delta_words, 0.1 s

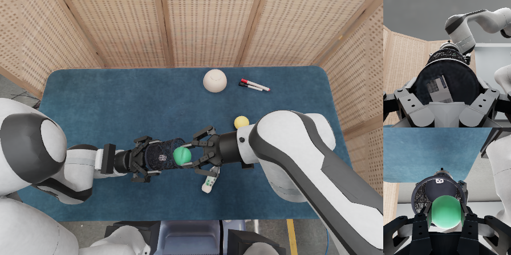R -16 554 120, -86 50 -5, 4 -2 -100, 39. L -105 614 130, 87 -50 2, 2 0 -100, 81. Camera 880, -1 94 34, 100 1 0

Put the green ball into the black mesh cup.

R left 4 down 10 away 11 tipaway 2 cw 2 close 39 L right 0 tipaway 0 close 40
